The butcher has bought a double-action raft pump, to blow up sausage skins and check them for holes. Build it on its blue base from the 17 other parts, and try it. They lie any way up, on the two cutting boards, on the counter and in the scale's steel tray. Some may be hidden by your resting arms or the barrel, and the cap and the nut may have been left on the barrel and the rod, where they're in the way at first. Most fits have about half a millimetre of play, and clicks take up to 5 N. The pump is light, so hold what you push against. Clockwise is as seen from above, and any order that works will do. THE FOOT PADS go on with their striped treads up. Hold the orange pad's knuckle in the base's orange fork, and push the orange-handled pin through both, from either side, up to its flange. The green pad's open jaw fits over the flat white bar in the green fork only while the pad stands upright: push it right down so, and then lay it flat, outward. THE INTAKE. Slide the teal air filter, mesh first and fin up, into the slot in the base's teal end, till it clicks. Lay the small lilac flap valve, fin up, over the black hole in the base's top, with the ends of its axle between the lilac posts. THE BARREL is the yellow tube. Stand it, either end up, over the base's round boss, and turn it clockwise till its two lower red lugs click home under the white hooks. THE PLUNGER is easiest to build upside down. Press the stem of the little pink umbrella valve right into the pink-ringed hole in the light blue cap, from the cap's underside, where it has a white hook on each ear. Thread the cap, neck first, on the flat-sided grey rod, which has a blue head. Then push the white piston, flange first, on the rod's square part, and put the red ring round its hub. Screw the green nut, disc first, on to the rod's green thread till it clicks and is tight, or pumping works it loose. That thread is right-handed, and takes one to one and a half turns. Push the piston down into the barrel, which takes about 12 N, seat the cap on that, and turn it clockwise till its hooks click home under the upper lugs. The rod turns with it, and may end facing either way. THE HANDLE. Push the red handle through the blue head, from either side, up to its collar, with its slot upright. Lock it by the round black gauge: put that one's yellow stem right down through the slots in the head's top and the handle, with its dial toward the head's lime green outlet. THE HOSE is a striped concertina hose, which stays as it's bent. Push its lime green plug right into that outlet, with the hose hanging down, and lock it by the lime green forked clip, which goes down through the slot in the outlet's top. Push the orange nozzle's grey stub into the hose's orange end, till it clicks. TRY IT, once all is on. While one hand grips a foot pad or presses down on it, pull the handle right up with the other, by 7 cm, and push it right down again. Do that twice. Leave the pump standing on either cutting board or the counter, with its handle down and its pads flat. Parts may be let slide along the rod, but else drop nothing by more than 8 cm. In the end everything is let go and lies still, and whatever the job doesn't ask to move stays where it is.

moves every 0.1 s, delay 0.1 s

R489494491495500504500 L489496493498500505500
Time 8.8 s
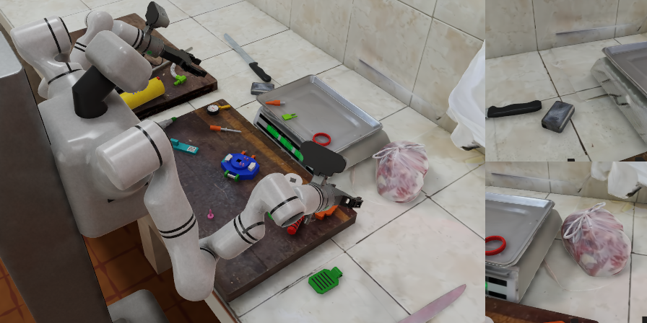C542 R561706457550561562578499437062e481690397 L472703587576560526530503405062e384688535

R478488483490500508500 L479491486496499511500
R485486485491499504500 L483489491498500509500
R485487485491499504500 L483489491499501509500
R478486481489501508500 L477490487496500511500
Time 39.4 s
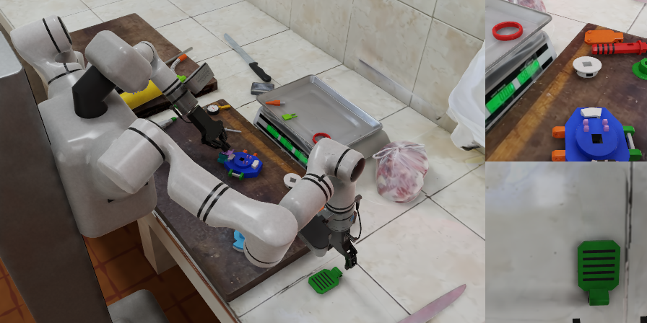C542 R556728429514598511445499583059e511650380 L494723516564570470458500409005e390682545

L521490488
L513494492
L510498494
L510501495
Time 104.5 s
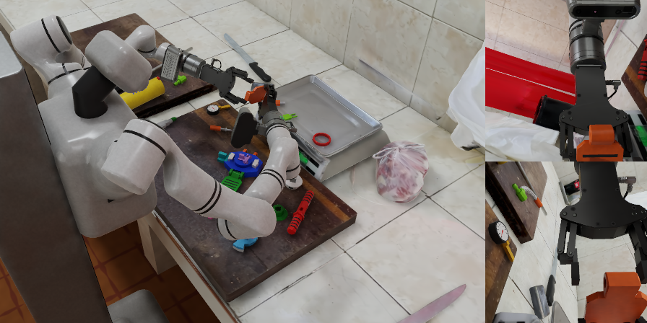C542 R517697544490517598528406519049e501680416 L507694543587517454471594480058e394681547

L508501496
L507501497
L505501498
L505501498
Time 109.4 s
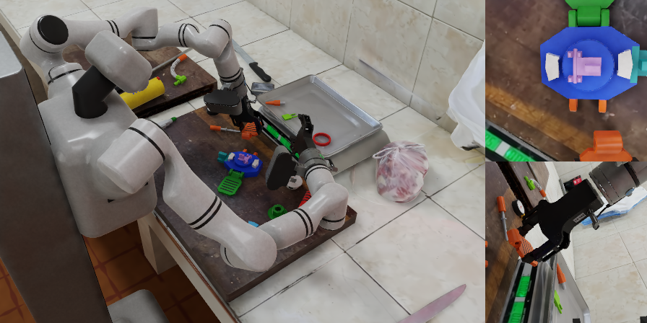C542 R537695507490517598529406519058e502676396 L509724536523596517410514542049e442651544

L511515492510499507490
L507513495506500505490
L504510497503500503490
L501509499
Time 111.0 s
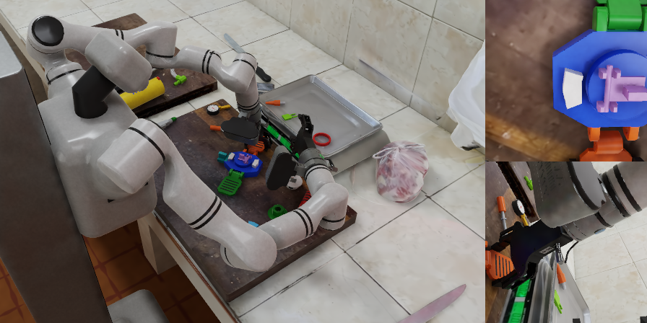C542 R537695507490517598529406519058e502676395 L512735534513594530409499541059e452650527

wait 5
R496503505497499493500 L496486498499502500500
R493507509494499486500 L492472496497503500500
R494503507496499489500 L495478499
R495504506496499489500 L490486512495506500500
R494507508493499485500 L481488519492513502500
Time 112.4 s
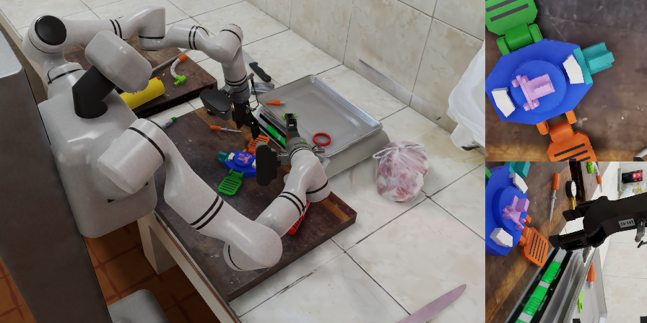C542 R531702513496537593493407537058e504673393 L506725538515597520436494576054e446647542

R492505511492495482500 L501499501505535507479
R492504512492495482500e511490509 L501498501505535507495
R491505512492495483500e511491513 L492493510499525503500
R490504513492494483500 L483489519492516500500
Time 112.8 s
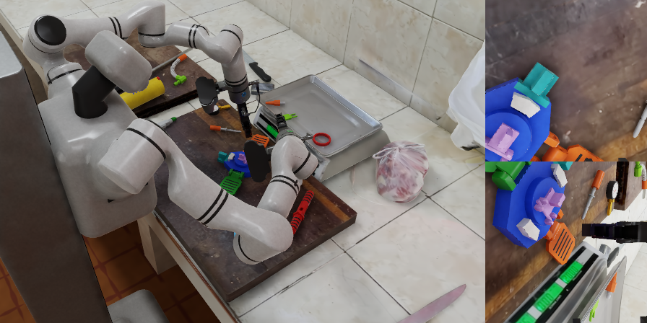C542 R528706517501550587470417548058e508668395 L505725538515597518483484597028e444645544

R490505513491493483500 L477488529490513499500
R490504513491492483500 L477488530490513499500
R490505513491492484500 L477488528491512499500
R490505513492492484500 L478488527491511498500
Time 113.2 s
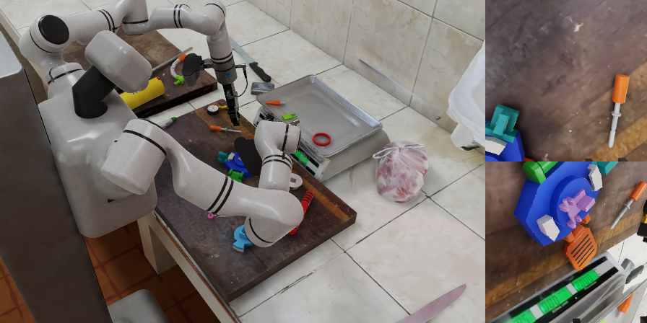C542 R525709521506561579449434555058e513664403 L497721546517598501507497600028e433644556

R488505513491492485500 L486493517495506498500
R487505513491492485500 L494498510
R487504514491491485500
R487505514490491486500
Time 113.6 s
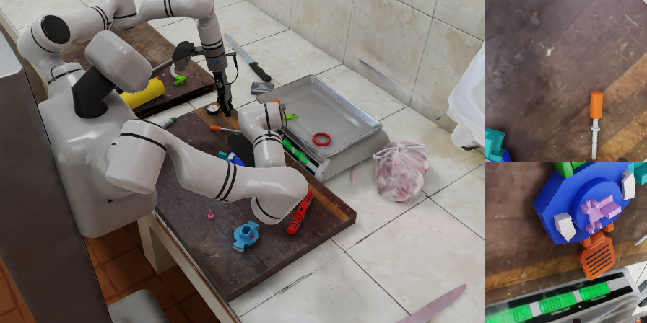C542 R521713525512570571431455556058e516661414 L492718552518598494515503599028e425643561

R489505514490491487500
R489506513490491487500
R489506512491492488500
R490504511492492491500
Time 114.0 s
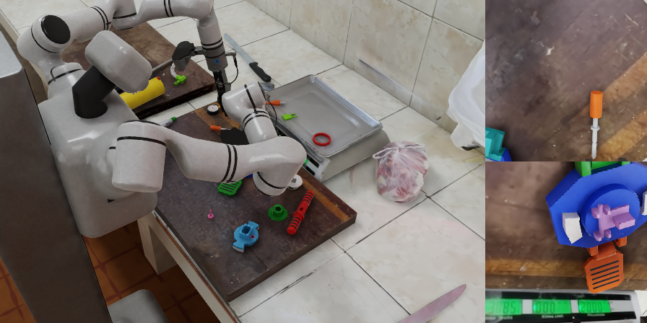C542 R518716529518577561418477552058e517656427 L493718552519598494515503599028e425643561

R492503509493494493500
R495501506496497496500
R494501506497497497500
R495502505496496496500
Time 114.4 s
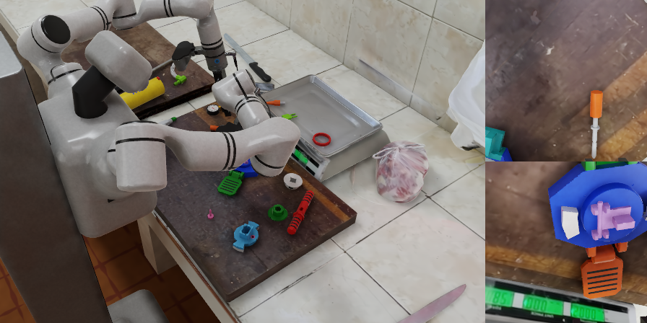C542 R515718532521580556413489548058e515653436 L493718552519598494515503599028e425643561

R493503506496495495500
R493503506496495495500
R495502505496496496500
R496500504498498498500
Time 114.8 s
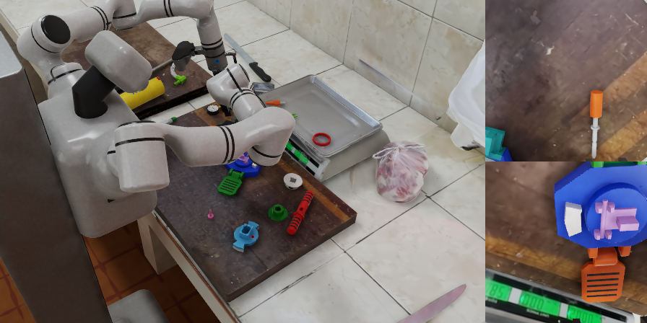C542 R514719533523582552410498543058e514651441 L493718552519598494515503599028e425643561

R497500502
R498500501
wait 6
R498514495 L489509501
R495528489 L478518503
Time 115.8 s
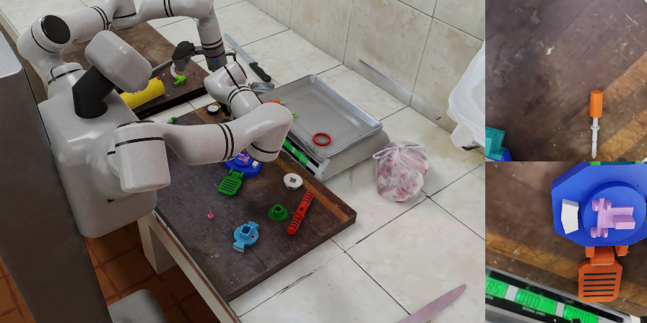C542 R513719534523583551409499542058e513650442 L493718552519598494515503599028e425643561

R494525489 L480516505
R497517499 L482516505
R500514504 L483516503502500500500
R500516503 L481517504
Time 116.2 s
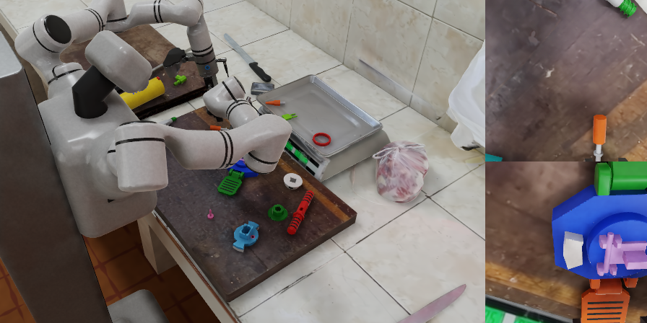C542 R512728532523583551409500542058e512656440 L485725553520598494515503599028e418648564

R500510502 L489510502
R501507503 L495510502
R501507503 L498512501
R501507503 L499512500
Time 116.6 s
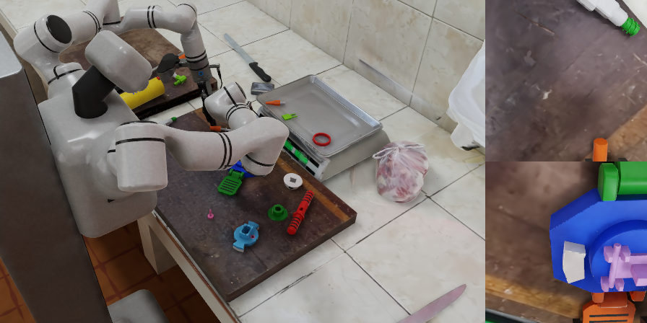C542 R513732533523583551409499542058e511658441 L482729554519598495515502599028e413650564

R500506503 L499510500
R501504502 L499507500
L499508500
L500508500
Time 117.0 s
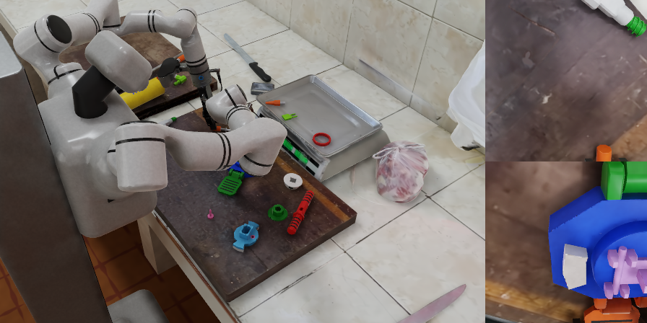C542 R513734534523583551409499542058e510659441 L482732554519598495515502599028e413652564

L501509500
L501508500
R499500500499500500477 L500505500500499501472
R499500500499500500477 L499503500500500501472
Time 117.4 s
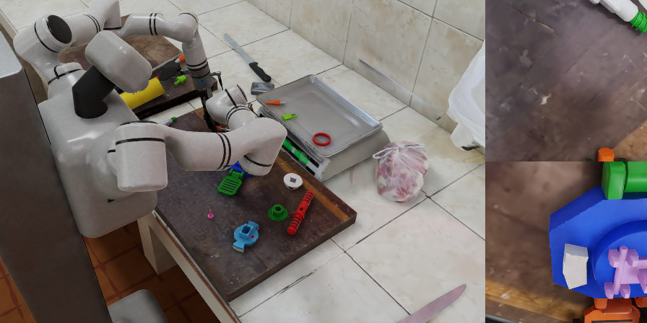C542 R513734534523583551409499542054e510659442 L482735553519598495515502599022e414653563

R500500500500500500485 L499501500500500501484
R501500500500500500487 L499501500500500501488
R500500500500500500487 L499501500500500500488
R500500500500500500487 L499501500500500500488
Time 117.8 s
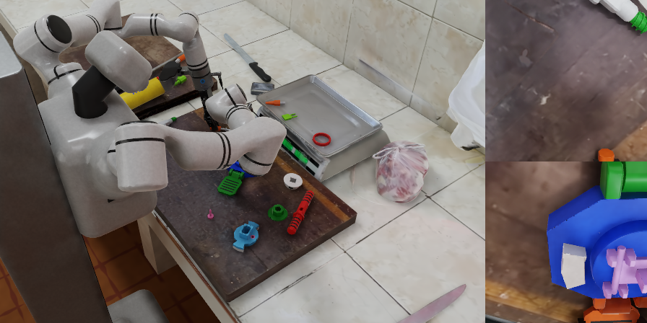C542 R513734534523583551409500542049e510658442 L482735554519598495515502599013e414653563

hold
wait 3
R500488500 L499485499499500500490
R501476501 L499470497498501499490
R503482509 L503461492495504495490
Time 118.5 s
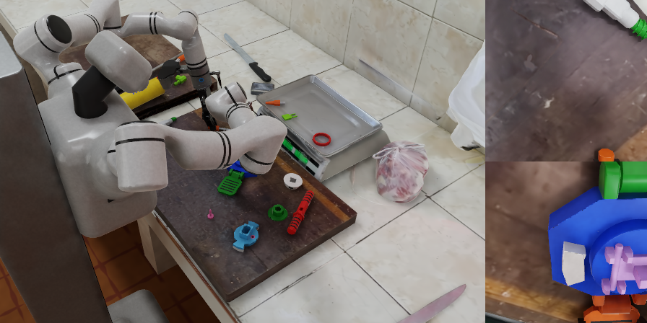C542 R513733534523583550409500542049e510658442 L481734553518598494515503599013e414653563

R505497514 L502462488493506493490
R503504513500499501490 L500469490493505494490
R499502508 L499470489492505494490
R499500503 L500467487491505493490
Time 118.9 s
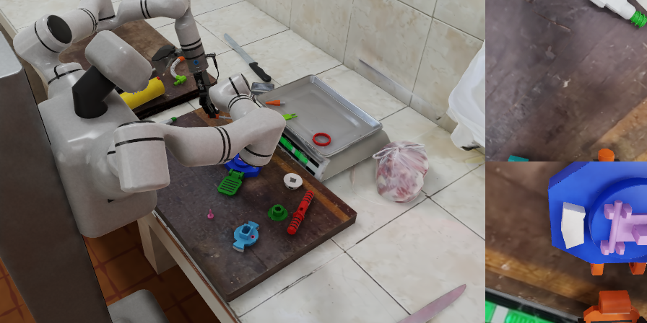C542 R515730538522583551409499541049e510655445 L481718548525595482523512597013e409648566

L500470489492504493490
L500473490494504494490
L500476490494504494490
L501478491495504494490
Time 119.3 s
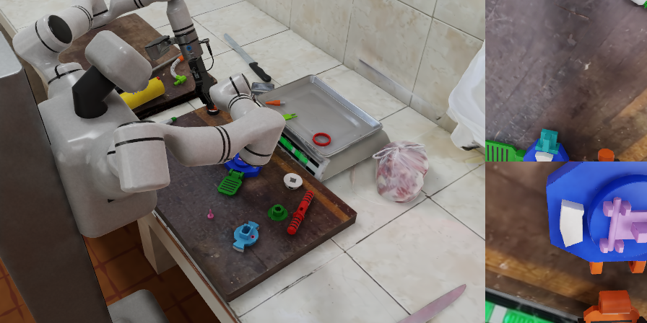C542 R515730538522583551409499541049e510655445 L481706543531590470531520593013e405646568

L500483494496502496490
L500488496497502497490
L501490497498502497490
L501490497498501498490
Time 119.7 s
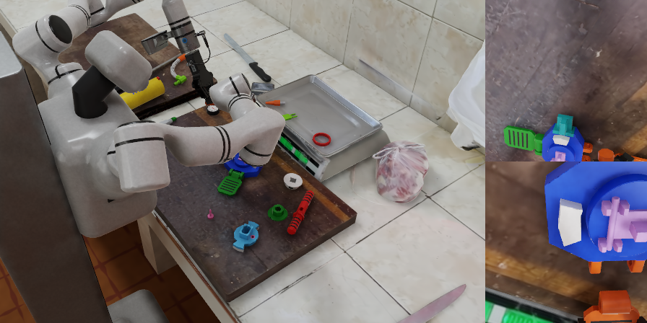C542 R515730538522583551409499541049e510655445 L481701540534587464536523590013e403645568

L501490497498501498490
L501491498498501498490
L502491498498501497490
L501492498498501497490
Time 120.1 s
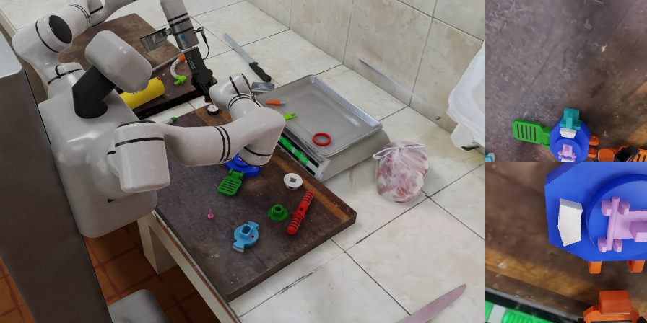C542 R515730539522583551409499541049e510655445 L481698539535585461538525589013e402645568

L501492497
L501494498
L502496499
L502497500
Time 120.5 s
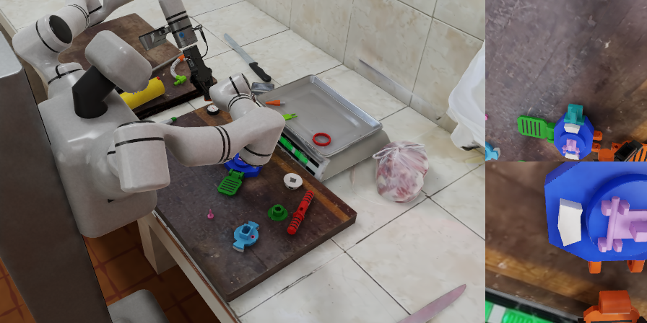C542 R515730539522583551409499541049e510655445 L481696538536584459539526588013e401645568

L502497500
L502497500
L502497500
L501498500
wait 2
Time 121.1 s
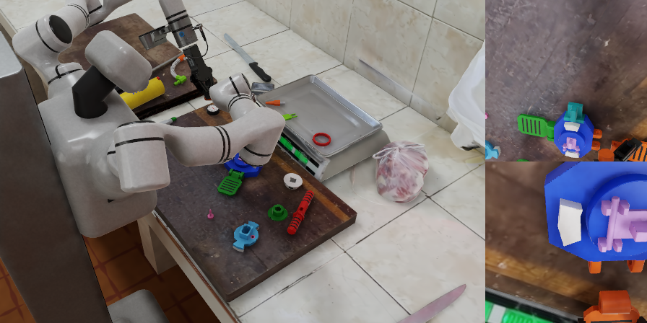C542 R515730539522583551409499541049e510655445 L481695538537584459539526588013e402644568

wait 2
R499503496 L494513496501504500490
R498506492499501500490 L488527492503507501490
R498507491 L487528492502506503490
R498505494 L488527492501506503490
R498504494 L488532493502507503490
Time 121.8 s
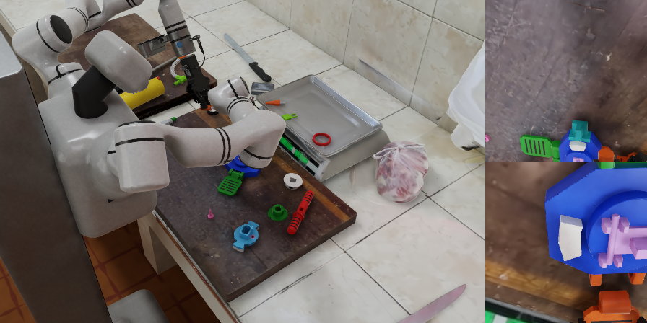C542 R514731536522583550409499542049e510656444 L477703536532585459546524586013e400648568

R498504494499500501490 L485536493502507504490
R499503495 L491523494501505502490
R500502495 L498524500498500505490
R500502495 L503531506496497509490
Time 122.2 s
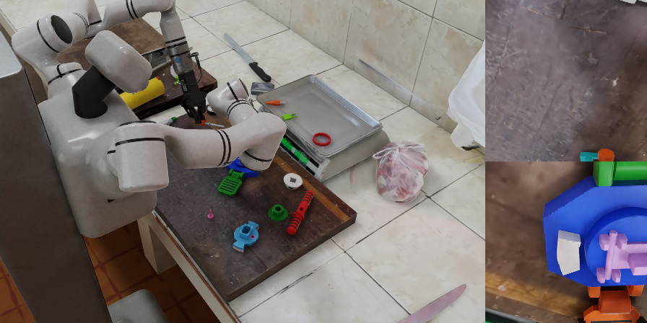C542 R513732535521584550409498542049e510657443 L473715534526587458551524582013e401653566

R500502495 L503532507496497510490
R500502494 L512528500501497508490
R499502493 L520528495506496508490
R499502495 L517516493504499504490
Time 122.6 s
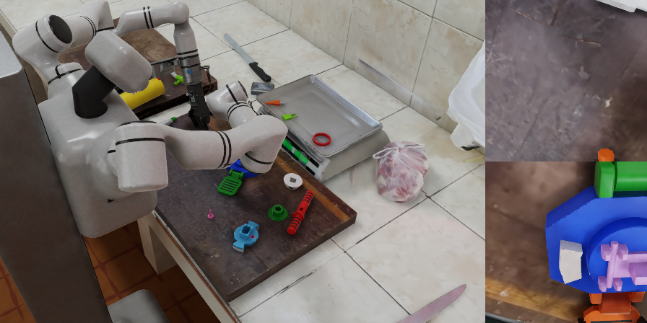C542 R512733533522584550409498542049e510657442 L476727536517590459543530585013e409655564

R499501495 L513511494503500502490
R498500494 L512513497504498503490
R498501493 L513511494504499502490
R499501495 L511507494
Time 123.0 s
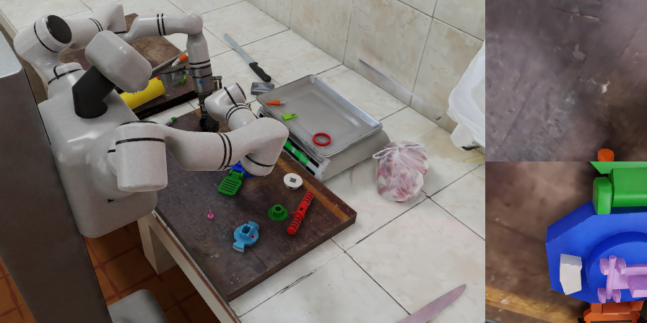C542 R511733532521584550409498542049e511658441 L482732535514593465540527587013e418656561

R500501496 L507504496
R501500498 L506502497
L505502498
L505502497
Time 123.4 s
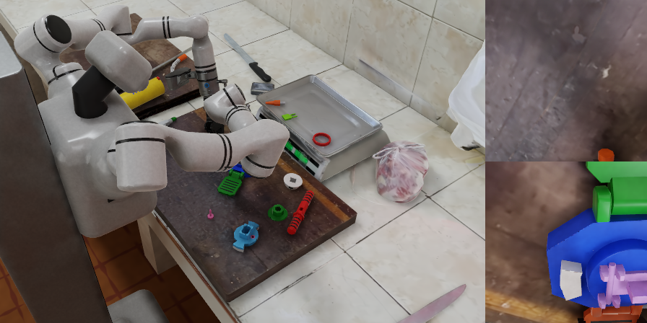C542 R511733531521584550409498542049e511658440 L485733533514593466540526588013e421656559

L505501497
L506501497
L506501497
L506501497
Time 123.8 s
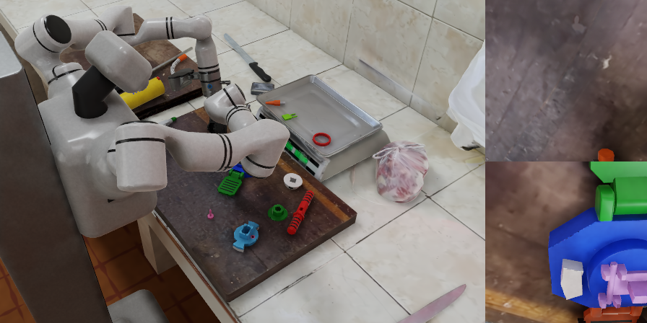C542 R511733531522584550409499542049e511658440 L487733532514593466540526588013e423656558

L507501497
L509501496
L509501495
L509501495
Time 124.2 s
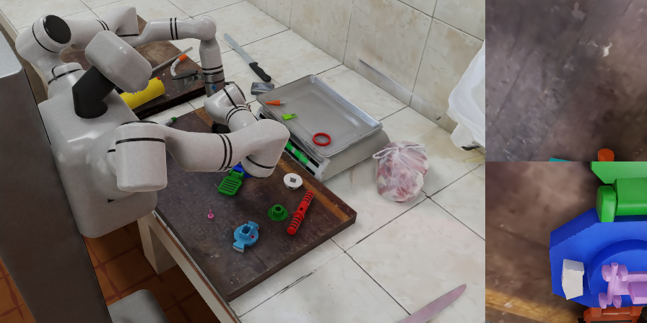C542 R511733530522584550409499542049e511658440 L490733531513593466540526588013e426655557

L509501495
L509500495
L506500497
L506501497
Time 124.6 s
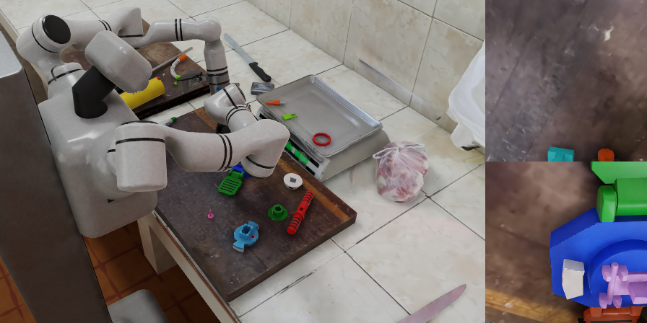C542 R511733530522584550409499542049e511658440 L493733530513593466540526588013e429655555

L507501496
L506501497
L505500497
L506500497
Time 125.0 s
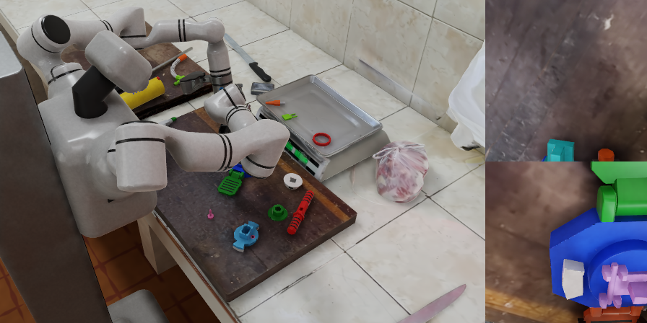C542 R511733530522584550409499542049e511658440 L495734529513593466540526588013e431654553

L504501497
L502501498
L502500499
L502500499
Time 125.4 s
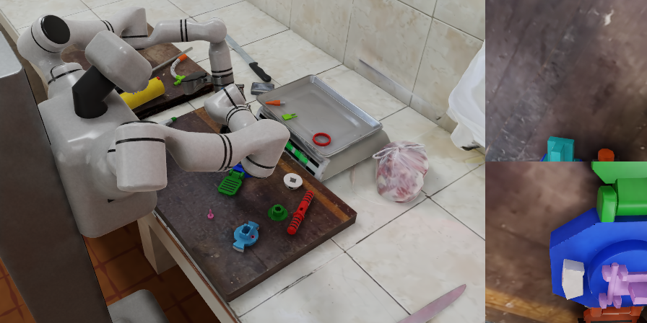C542 R512733530522584549409499542049e511658440 L496734528513593466540526588013e432654553

L502501498
L502501499
L502500499
L502500499
L502500499
L502500499
L502500499
L502500499
L502500499
L502500499500500500514
L502500499500500500511
L501500499500500500508
L497501500
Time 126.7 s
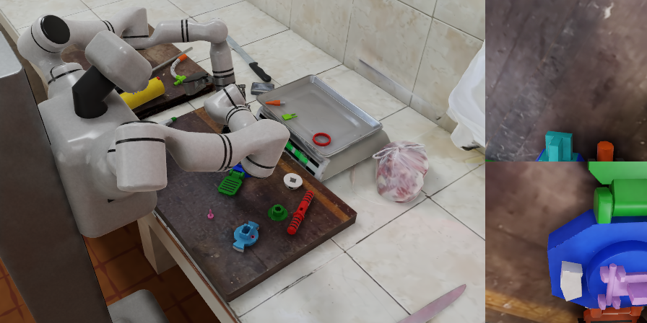C542 R511733530521584550409498542049e511658440 L497733528514593466540526588022e433654552

L498500500
hold
R501501500497500500490 L493488506500500499500
R501502500495500502490 L487475511
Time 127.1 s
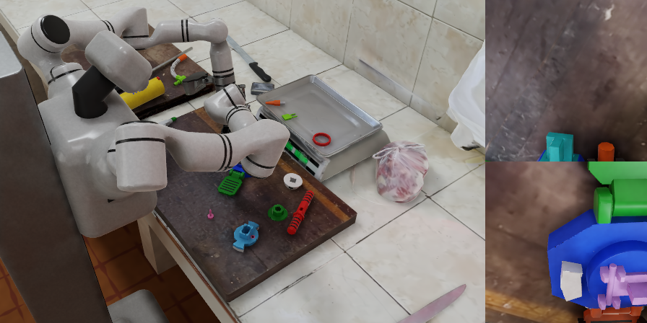C542 R511733530521584549409499542049e511658440 L496733528513593466540526588023e432654553

R501501500496501502490 L490479512500500498500
L485483510500498492500
L476482507500497487500
L477488509500498491500
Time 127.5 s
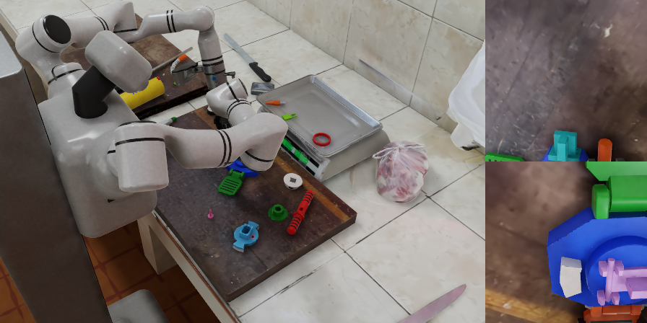C542 R511734531520587546409499542049e511656443 L491724530521591465541524588023e423653559

L494487505501497493500
L508481498500495491500
L510480497501496491500
L507485500501497493500
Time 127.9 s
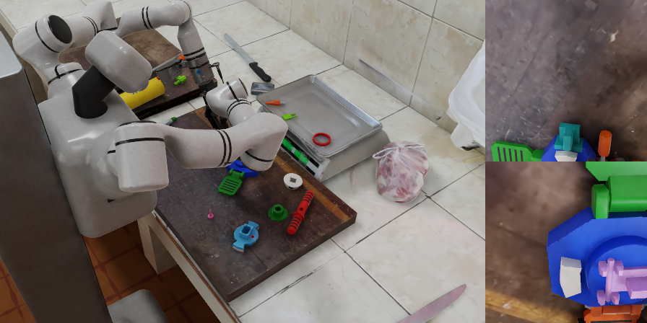C542 R511734531520587546409499542049e511656443 L489718530534588466539519590023e410655563

L505489500501498495500
L505494503498499498500
L506496505496501500500
L507496506496500501500
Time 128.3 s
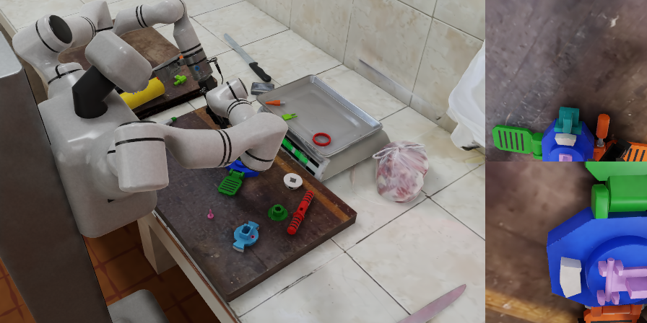C542 R511734531520587546409499542049e511656443 L492714531539586466539519590023e408655564

L506496504496501500500
L506496503496501500500
L505497504496500501500
L505496503497501500500
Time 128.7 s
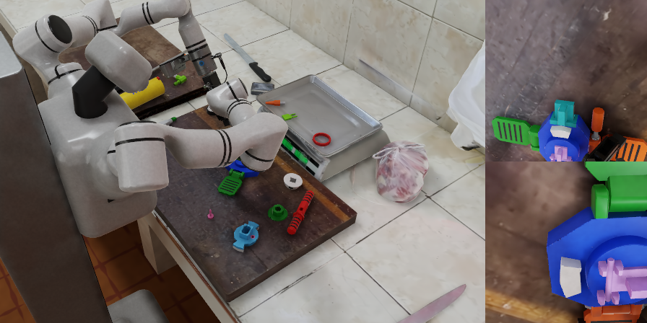C542 R511734531520587546409498542049e511656443 L494713533538584461539524589023e411655564

L503497502
L502499500
hold
hold
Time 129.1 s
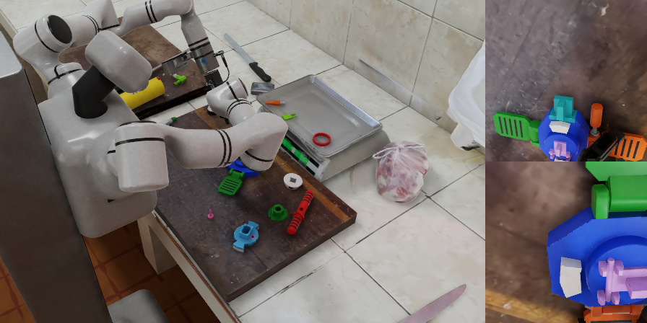C542 R511734531520587546409499543049e511656443 L495712533537583459540526588023e412654563

hold
hold
R500500500500500500514
R500500500500500500510
R499500500500499500507
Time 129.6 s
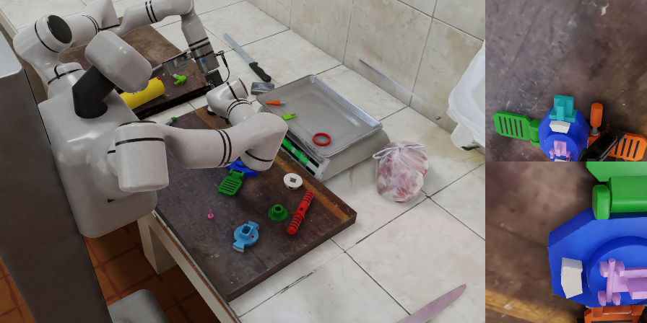C542 R511734530520587545410499543051e511656443 L495712533537583459540526588023e412654563

hold
hold
hold
R503488495499499500500 L489500510500494501539
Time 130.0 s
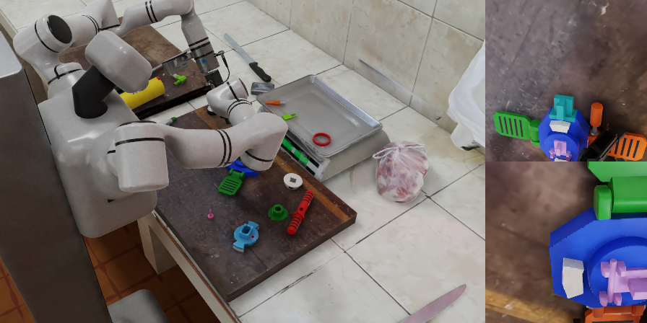C542 R511734530520587545409499542058e511656442 L495712533537583459540526588023e412654564

R507477490499497500500 L478500521500489502539
R509479493 L479502521501491502527
R520489494499498501500 L479502521501491502508
R529494494498496502500 L476500523500489501500
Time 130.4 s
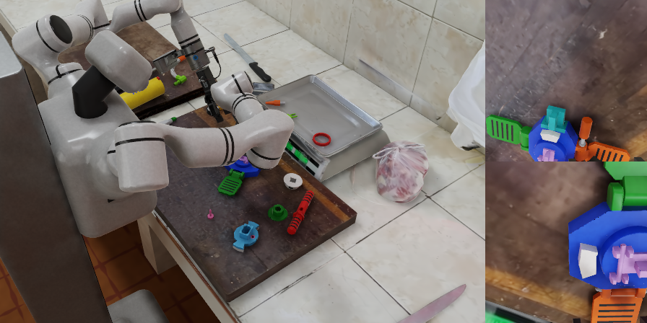C542 R513728528518588545408499539058e514652439 L489712539540584463529527592060e404654565

R540493494498497502500 L472501526500487501500
R530495483500501503500 L472502525500487502500
R522496472503505504500 L472502525500488502500
R517498466503505504500 L472501526500488501500
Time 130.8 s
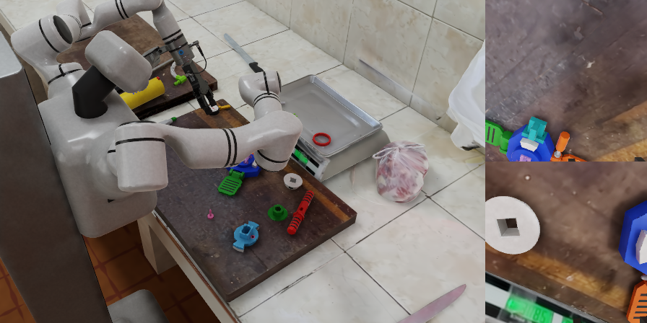C542 R525725523513588545407496536058e517649433 L479712549545584470512527595061e391654566

R515496465502505503500 L472502525499487501500
R510495464502505502500 L471502524499487501500
R508496463502505502500 L471502524499487500500
R506498476501503501500 L482502515500492500500e482504493
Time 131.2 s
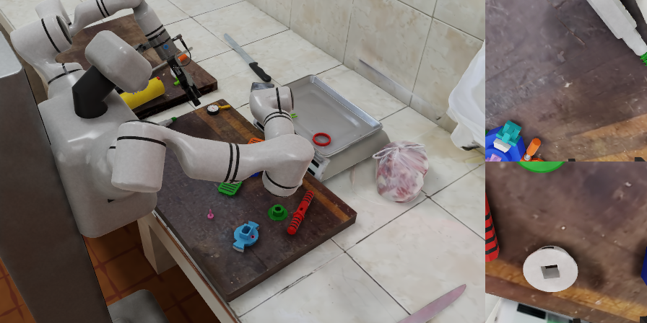C542 R529724509513587547410491542058e520650418 L469712559549584477495529596061e379654564

R499495480500501496500e499502482 L481502515499492500500e483504492
R490491479499499493500e500500484 L478501519498489499500
R488492474497498492500 L472503523499487501500
R495495485498498495500 L472502523499487500500
